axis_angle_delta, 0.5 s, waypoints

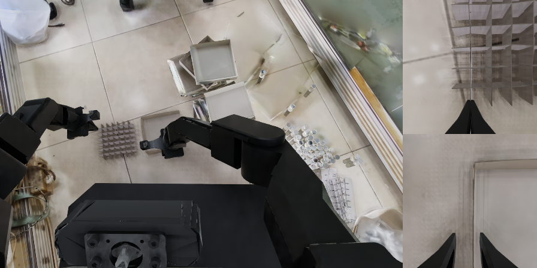R 335 88 25, -7 31 -95, 97 23 0, 25. L 405 355 43, 7 -40 -92, -99 -17 0, 0. Camera 112 -45 934, 30 1 -95, 2 -100 0

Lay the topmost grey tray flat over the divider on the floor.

right position: 0.5 -4.0 9.3; rotation: 0.95 0.30 0.06 1.6; gripper: 2.6
left position: 0.0 -0.9 4.7; rotation: 0.40 0.87 -0.29 0.4
